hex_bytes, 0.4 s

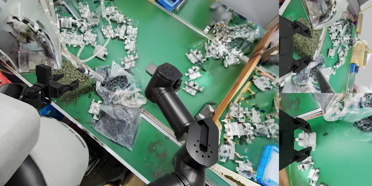R 157 861 154, 14 99 -9, 70 -4 71, 66. L -359 799 242, 21 76 61, 95 0 -32, 77. Camera 915, 0 98 20, 100 0 0

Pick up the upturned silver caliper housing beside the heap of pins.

85187B9F885E77173BBC2A707B0B008425D08BB1D6
